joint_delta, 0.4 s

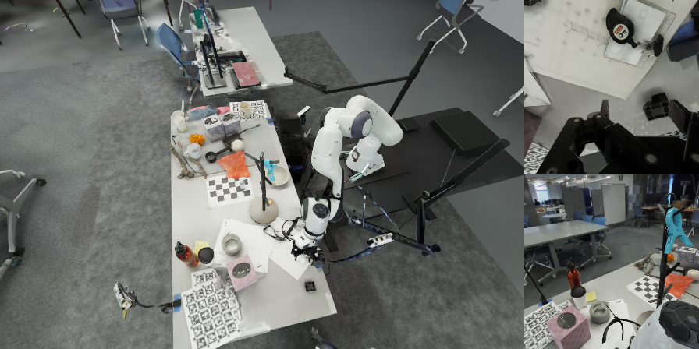R joints 6 49 31 -107 -49 166 14, 535 447 93, 20 31 -93, -84 55 0, 74. Camera 811 676 1298, -15 -53 -83, -96 28 0

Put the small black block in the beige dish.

R490564565571517438364499
